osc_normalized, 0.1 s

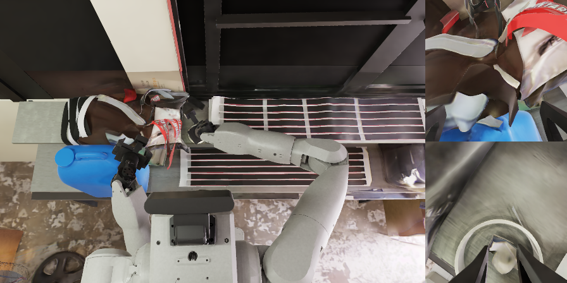R 553 19 314, 38 25 -89, 56 -83 0, 28. L 443 251 461, 78 1 -62, -33 -84 -43, 89. Camera 62 -40 1580, 33 -1 -94, -2 -100 0

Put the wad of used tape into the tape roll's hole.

[0.001, 0.002, 0.000, 0.007, -0.006, -0.005, 0.04, 0.000, 0.000, 0.000, 0.000, 0.000, 0.000, -0.98]
